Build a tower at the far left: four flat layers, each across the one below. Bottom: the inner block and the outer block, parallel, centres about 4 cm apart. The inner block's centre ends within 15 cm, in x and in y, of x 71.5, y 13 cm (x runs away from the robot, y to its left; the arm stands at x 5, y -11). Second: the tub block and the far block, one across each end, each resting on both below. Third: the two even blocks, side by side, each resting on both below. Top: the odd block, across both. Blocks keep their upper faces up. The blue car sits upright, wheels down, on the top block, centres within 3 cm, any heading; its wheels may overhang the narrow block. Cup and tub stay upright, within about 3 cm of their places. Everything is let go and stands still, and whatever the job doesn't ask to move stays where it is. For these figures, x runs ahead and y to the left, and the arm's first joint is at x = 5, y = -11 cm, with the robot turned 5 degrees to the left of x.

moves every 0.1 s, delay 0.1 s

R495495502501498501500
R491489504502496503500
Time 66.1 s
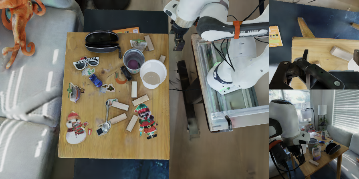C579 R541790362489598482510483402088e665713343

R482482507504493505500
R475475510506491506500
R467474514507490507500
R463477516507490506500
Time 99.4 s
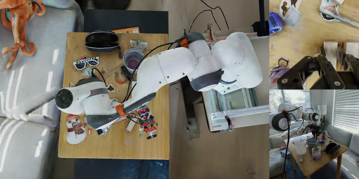C579 R449807289514599504529500404030e554729321

R500492500
R500489500
R500484500
R501479500
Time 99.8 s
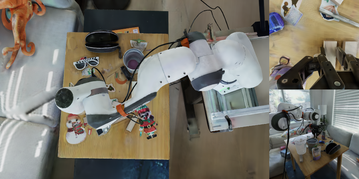C579 R448805289513599504529500404030e555728321

R507474505500496499500
R513470510499492499500
R522470517498489499517
R530471523497488499517
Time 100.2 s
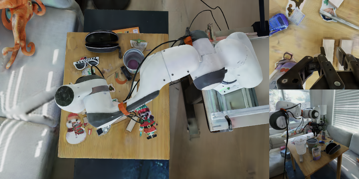C579 R449797290510599503533500406032e558724322

R537473527497489499515
R539475528497489500505
R540477526497489501500
R540479525497490502500
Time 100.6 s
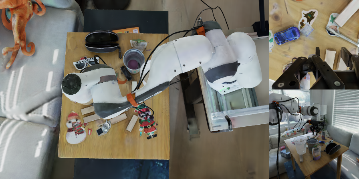C579 R457789297511599502540498408047e566716326

R540480525497490502500
R539481525497490502500
R538481525497489502500
R537481525497489502500
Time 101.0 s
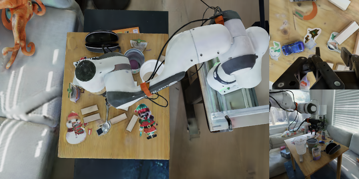C579 R468783305509600501548496412047e579707330

R536480525496489503500
R535480524496489503500
R534479524496487504500
R533479524496485504500
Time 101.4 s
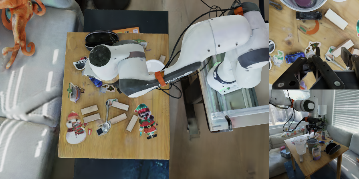C579 R479777313508600498555494417047e592701334

R533480524496482505500
R533481524496481506500
R534484525496482506500
R535486525496483506500
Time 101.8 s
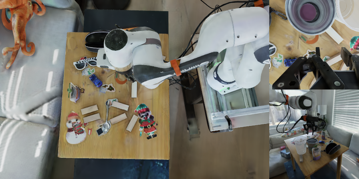C579 R491771322505600495569493428047e607698337

R535487525497485506500
R535488525498486506500
R535489524498488505500
R534489524498489505500
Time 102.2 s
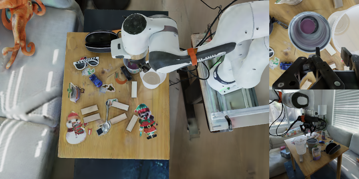C579 R501769329503600493577493436047e619697340

R534491525499489505500
R535493526499490505500
R536496527500490505500
R536499528501490505500
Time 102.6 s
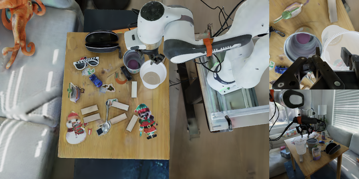C579 R512768336500599489582493443047e632699342

R535506528501489505500
R533511528502489505500
R528520525503490505500
R523525523503491505500
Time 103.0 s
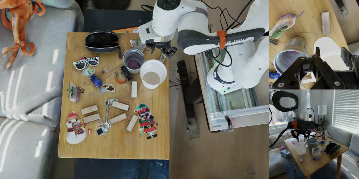C579 R523771342499599485586494450047e644702344

R517531519504491505500
R511532516504492505500
R505522513504494504500
R501518511504495504500
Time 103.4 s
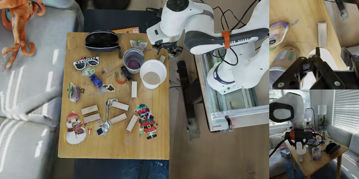C579 R530784344498599484590495456047e651705346

R497514511505495504500
R496512511505495504500
R495510512505496503500
R495504512505497503500
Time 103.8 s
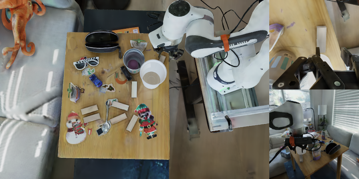C579 R532790344497599484591496458047e652706346

R494501512505497503500
R493500512504497503500
R492500512504497503500
R492500511504497502500
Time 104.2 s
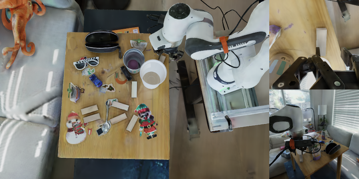C579 R532794344496599484591497459047e653706346

R492500511504497502500
R491499511505497502500
R491497511505497502500
R491495511505497502500
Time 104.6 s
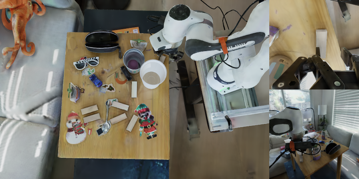C579 R532797344496599484591497459047e653706346

R490493511505497502500
R490492512505497502500
R490491512505497502500
R490491512505497502500
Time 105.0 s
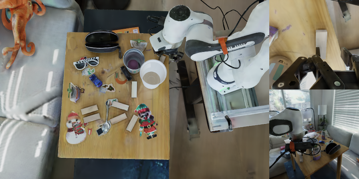C579 R532797344496599484591498460047e653706346

R491491510504498501500
R493493507
R495495504
R498499502
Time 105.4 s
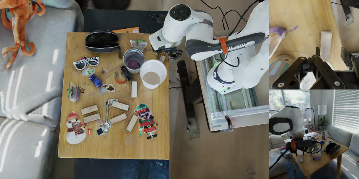C579 R530795346493599487592501461047e652706346

hold
hold
R502500500
R502499499
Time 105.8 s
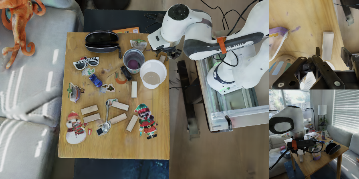C579 R529795347494599488592500462047e651705346

R503499499
R503499500
R503499500
R502499500
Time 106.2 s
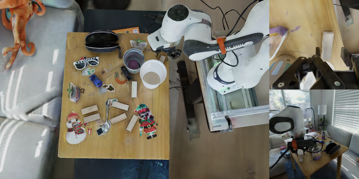C579 R530795347495599488592500462047e651705346

hold
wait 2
R500507498
R499515497
R499516497
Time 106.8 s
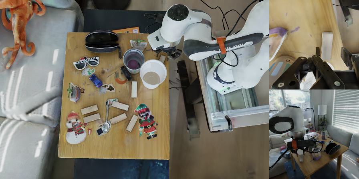C579 R530795347495599488592500462047e651705346

R498520496
R495521496
R494519497
R494518497
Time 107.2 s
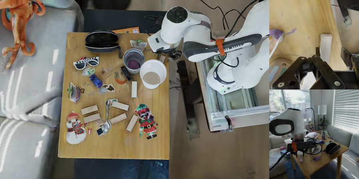C579 R531799346497599488592498462047e650705346

R494517496
R494516496499500503500
R494516496499500503500
R495516496499500503500
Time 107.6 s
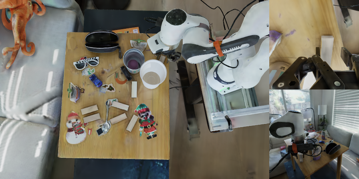C579 R531802346497599488592499462047e648704345

R495515496
R495514496
R495511497
R495509497
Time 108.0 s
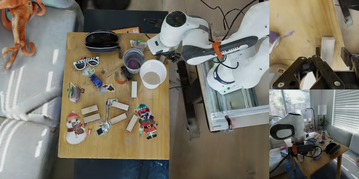C579 R531805346496599489592499462047e648704345

R495507497
R495507497
R495507497
R496506497
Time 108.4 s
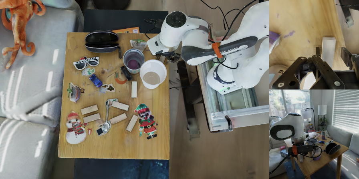C579 R530805346496599489592500461047e648704345

R497504497
R498502497
R499500497
R499499497
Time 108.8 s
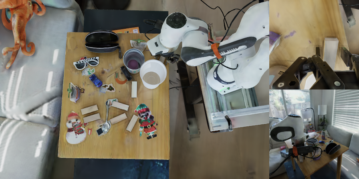C579 R529807346494599489592501462047e647703346

R500499498
R500499498
hold
hold
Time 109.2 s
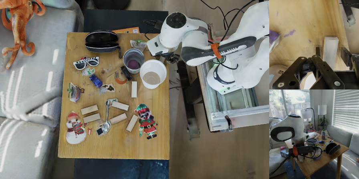C579 R529807345494599488592501462047e647703346

hold
hold
R500499500500500500460
R500499500500500500460
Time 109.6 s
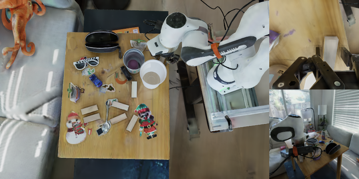C579 R529807345494599488592501462044e647703346

R500499500500500500460
R500499500500500500466
R500499500500500500475
R500499500500500500476
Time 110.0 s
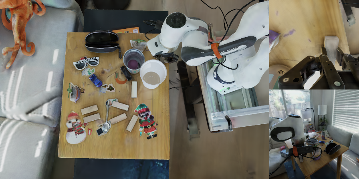C579 R529807345494599488592501462024e647704346

R500499500500500500476
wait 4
R500495501
R500491501
R501485500
R502480500
R508473501500505498490
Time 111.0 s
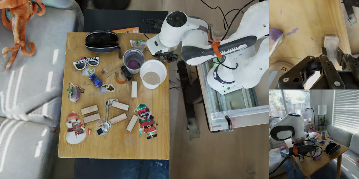C579 R528804345493599487592502462024e648704346

R512467502500510497490
R519462504501516496490
R524459506502520496490
R528457507503522496490
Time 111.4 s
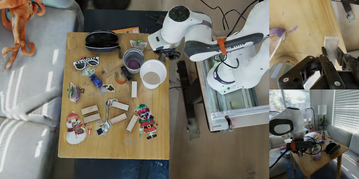C579 R531794345493599487588499453024e654707346

R530457506503523496490
R530457503503524496490
R529458501503525496490
R526459495503525496490
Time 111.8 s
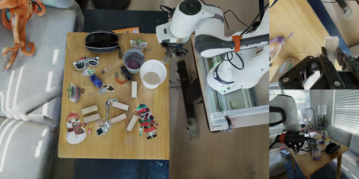C579 R538780346493599489577498436024e662711342

R524460490503525496490
R519463482504525496490
R515466476504524496490
R508471471504524496490
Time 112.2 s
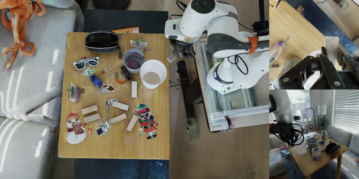C579 R543768340492599491561497421024e667714338

R503475468503524495490
R496481466503524495490
R491485465503523495490
R484492465504523494490
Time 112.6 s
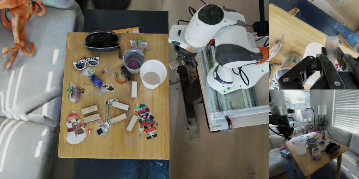C579 R543761330491599492547497412024e667715334

R479497466504523494490
R473503467503524494490
R468506469503524495490
R462510471503523496490
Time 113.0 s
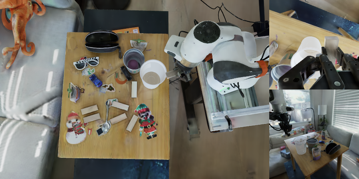C579 R539760318492600495529498404024e662711330

R459512472503523496490
R457514474503522497490
R455516475502522497490
R454517477502522497490
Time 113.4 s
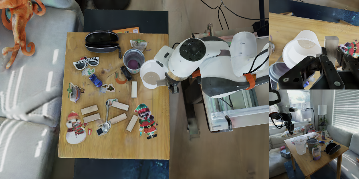C579 R527763307493600499507499400024e650706326

R454518478502522497490
R453518479502522498490
R452519480502522498490
R451519483502522498490
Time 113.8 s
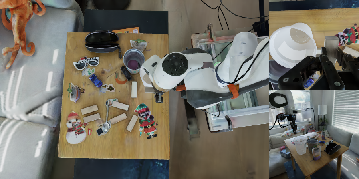C579 R516767300494600500488499401024e638702324

R450519486503522498490
R449520489504522498490
R448520490504522499490
R447519490504522499490
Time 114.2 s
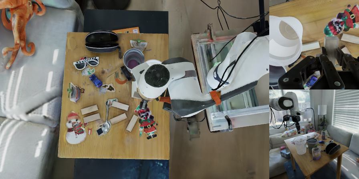C579 R505771295494600501471499404024e626699324

R447519491503522499490
R446518490503522499490
R446518490502522500490
R445518489502521500490
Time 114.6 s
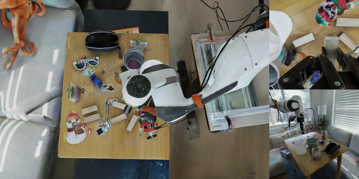C579 R492775292495600505452502412024e610698327

R445519489501521500490
R446519488501522500490
R447519487501522500490
R448520485501522500490
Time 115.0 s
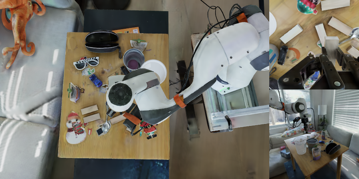C579 R476780289494600507434501425024e591702332

R450520485501522499490
R451521487502522499490
R451521489502522499490
R451522490503522499490
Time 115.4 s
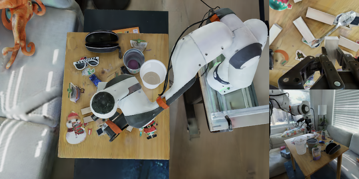C579 R465784284493599508423500437024e576708333

R451523490503523499490
R452524491503523499490
R455524492503521499490
R464521495503517499490
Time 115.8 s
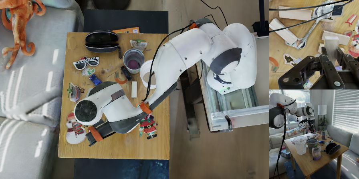C579 R452789281494599510412500453024e563718330

R470521497503516500490
R475520499503514500490
R479518501503513500490
R485515503503510500490
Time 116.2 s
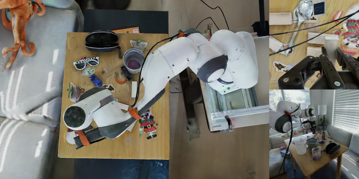C579 R444794278495599510406499465024e554728325

R490515505503508499490
R494515507504506499490
R496515508504505499490
R497514508504504499490
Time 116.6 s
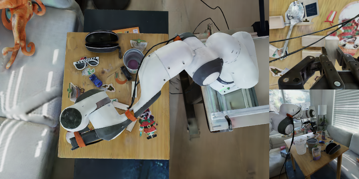C579 R442797277495599510405499468024e552731324

R497515508504504500490
R497515508504504500490
R497515508504504500490
R497515507503504500490
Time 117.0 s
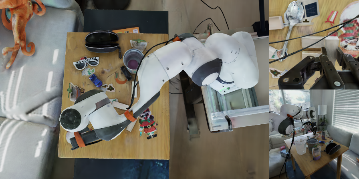C579 R442799277496599511405500468024e552732324

R497513507503504500490
R497511507503504501490
R497510507503503501490
R497509507503503501490
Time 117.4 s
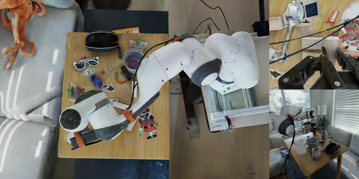C579 R442800277497599511405500469024e551732324

R497509507503503501490
R497509506503503501490
R498507504
R499504501
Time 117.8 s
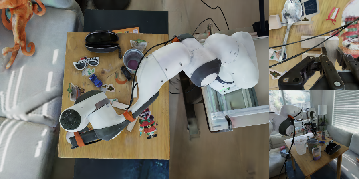C579 R441801279497599513404501471024e551732324

hold
hold
R500498500
R500498501
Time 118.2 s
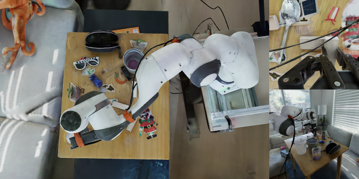C579 R441802279496599514404500472024e551733324

R500498501
R500498501
R500498501
R500498501
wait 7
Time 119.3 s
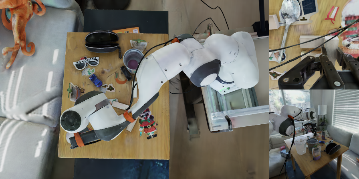C579 R441802279496599514404500472024e551733324

hold
R501502500
R501505500
R501506500
R501507500
R501506499
R501506499
R500505498499499500523
R500505498499499500523
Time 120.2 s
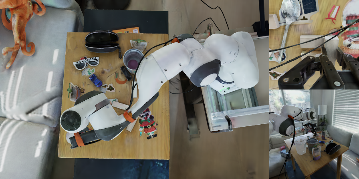C579 R441802279496599514404500472024e551733324

R500504499499499500523
R501503499499500499516
R501498500500500499507
R501492500
